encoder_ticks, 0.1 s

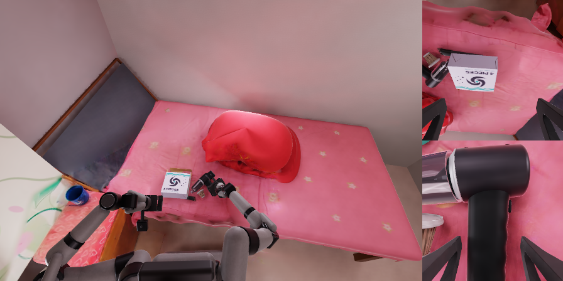R joints -20 38 -38 -99 32 45 -7, 499 -117 38, 45 36 -82, 63 -77 1, 59. L joints 50 98 99 -142 18 -51 -88, 294 186 304, 29 -2 -96, 1 100 -1, 89. Camera -41 -69 1214, 62 -3 -79, -3 -100 2
1826,2482,1613,924,2407,2554,1964,59,2622,3162,3174,431,2257,1469,1050,89

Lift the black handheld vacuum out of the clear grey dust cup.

1822,2445,1606,969,2375,2537,1949,60,2622,3162,3174,431,2257,1469,1050,89
